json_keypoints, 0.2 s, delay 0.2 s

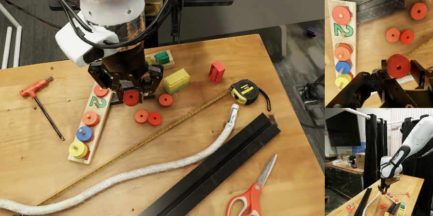R 603 28 138, 9 1 -100, 12 99 2, 36. Camera 869 92 601, -46 0 -89, 0 100 0
{"arm": {"points": [592.8, 26.9, 257.8, 599.7, 0.5, 137.7, 606.3, 55.6, 138.8]}}

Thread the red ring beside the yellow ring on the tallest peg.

{"arm": {"points": [631.3, -25.1, 239.3, 638.9, -31.5, 119.2, 641.0, -11.2, 120.0]}}
